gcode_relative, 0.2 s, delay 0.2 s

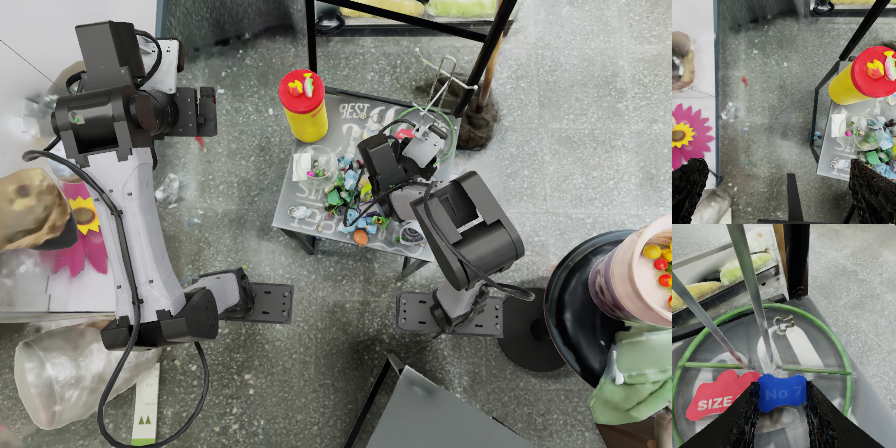R 346 -150 25, 71 -44 -55, -55 -83 -5, 32. L 273 261 318, 46 2 -89, 3 -100 -1, 94. Camera -30 -17 982, 20 4 -98, 6 -100 -3

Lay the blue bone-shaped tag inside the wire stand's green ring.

T1 G91 G1 X0.0 Y0.0 Z0.0 A0.0 B0.0 C0.0 S45.1
